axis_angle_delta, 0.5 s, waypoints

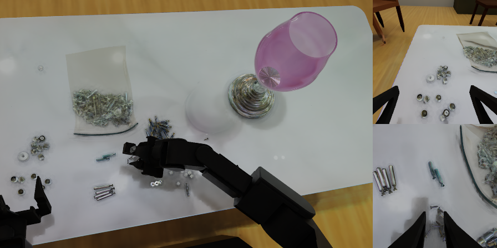R 475 97 43, 18 60 -78, 96 -27 1, 24. L 438 381 125, 93 1 -36, 2 -100 2, 99. Camera 306 137 920, 27 -22 -94, -18 -97 18

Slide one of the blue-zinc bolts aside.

right position: -5.2 -13.8 0.7; rotation: -0.04 0.03 -1.00 32.0; gripper: 2.5
left position: 0.0 0.0 0.0; rotation: -0.74 -0.67 -0.03 0.1; gripper: 9.9
